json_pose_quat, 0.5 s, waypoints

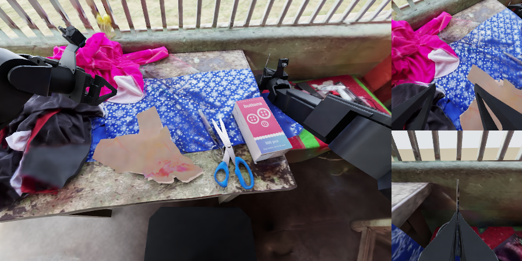R 803 -284 155, 99 11 -9, 10 -99 -1, 2. L 531 273 322, 57 -30 -76, -47 -88 -1, 73. Base. Camera 220 23 627, 50 0 -86, 0 -100 0
{"right": {"position": [0.803, -0.284, 0.155], "rotation": [0.038, -0.739, -0.037, -0.672], "gripper": 0.002}, "left": {"position": [0.531, 0.273, 0.322], "rotation": [0.081, 0.910, -0.230, 0.336], "gripper": 0.073}, "base": [0.000, 0.000, 0.000]}

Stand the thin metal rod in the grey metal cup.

{"right": {"position": [0.802, -0.285, 0.152], "rotation": [0.036, -0.740, -0.038, -0.671], "gripper": 0.000}, "left": {"gripper": 0.074}}
